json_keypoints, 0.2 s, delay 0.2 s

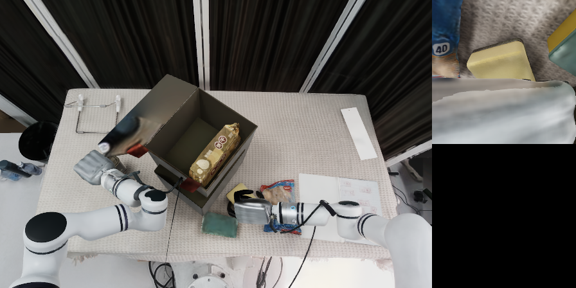R 359 -107 28, 45 2 -89, -32 94 -14, 84, tips -24 81 129, -33 150 138, -31 81 79, -47 80 71, -69 77 75. L 434 334 70, 24 -1 -97, 60 79 14, 74, tips 10 82 131, 24 142 145, 27 77 83, 41 81 70, 58 76 64. Camera 210 1 861, 37 -2 -93, 1 -100 2
{"right": {"points": [304.9, -108.9, 135.7, 375.1, -155.4, 35.7, 342.1, -58.0, 21.2], "thumb": [-23.8, 81.3, 129.4], "index": [-32.8, 150.1, 137.7], "middle": [-31.2, 81.2, 79.2], "ring": [-47.1, 80.2, 71.4], "little": [-69.2, 77.4, 75.5]}, "left": {"points": [405.7, 335.5, 186.7, 462.2, 371.2, 76.5, 405.6, 297.6, 63.6], "thumb": [10.5, 82.4, 130.7], "index": [24.5, 142.5, 145.2], "middle": [27.1, 77.0, 83.0], "ring": [40.9, 80.7, 70.2], "little": [57.5, 76.4, 63.9]}}

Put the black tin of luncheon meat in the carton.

{"right": {"points": [304.3, -109.3, 129.8, 375.1, -158.6, 29.9, 340.0, -55.2, 14.8], "thumb": [-23.8, 81.4, 129.4]}, "left": {"points": [406.2, 334.7, 183.5, 464.6, 372.6, 73.7, 404.2, 294.4, 59.9], "thumb": [10.4, 82.6, 130.5], "index": [24.5, 142.2, 145.2]}}
